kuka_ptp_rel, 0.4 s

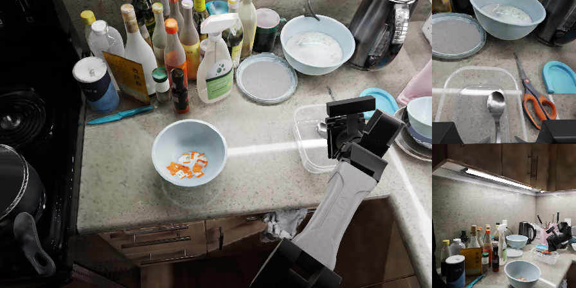R joints -24 149 141 -35 -25 -36, 614 -214 76, 79 13 -61, 30 -93 20, 31. Camera 151 1 778, 48 10 -87, 24 -97 1

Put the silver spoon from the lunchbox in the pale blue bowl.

PTP_REL {A1 -0.10, A2 0.31, A3 0.99, A4 -0.68, A5 -0.22, A6 -0.13}
GRIP(30.9)
